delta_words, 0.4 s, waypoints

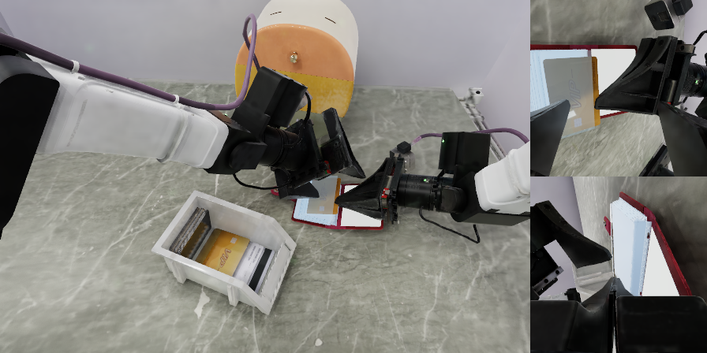R 151 464 361, -85 33 41, 33 94 -8, 0. L 129 426 371, 74 57 37, 65 -74 -16, 91. Camera 501, 2 75 66, 100 -3 0

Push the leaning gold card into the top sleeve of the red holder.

R right 3 down 2 away 3 cw 1 tipright 1 close 1 L left 27 up 16 away 12 ccw 3 open 1
